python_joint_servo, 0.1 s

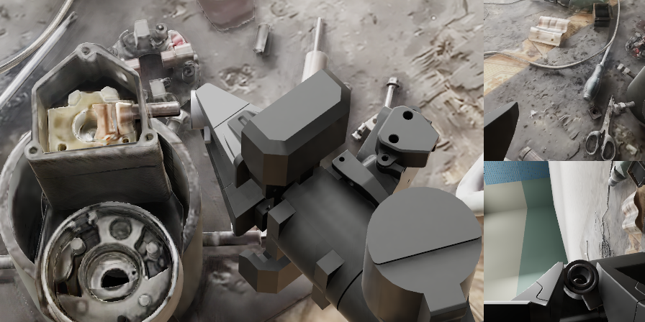R joints 22 109 76 25 -25 94, 495 -8 245, 67 73 -13, -18 -1 -98, 19. L joints -1 70 73 -44 1 0, 350 281 270, 75 -3 -66, -3 -100 1, 85. Camera 194 -62 1005, 34 4 -94, 12 -99 0
right.servo_j([0.387, 1.901, 1.321, 0.436, -0.437, 1.633])
right.gripper.move(0.019)
left.servo_j([-0.019, 1.214, 1.268, -0.773, 0.018, 0.002])
left.gripper.move(0.085)

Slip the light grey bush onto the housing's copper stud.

right.servo_j([0.401, 1.901, 1.319, 0.440, -0.421, 1.640])
right.gripper.move(0.000)
left.gripper.move(0.086)
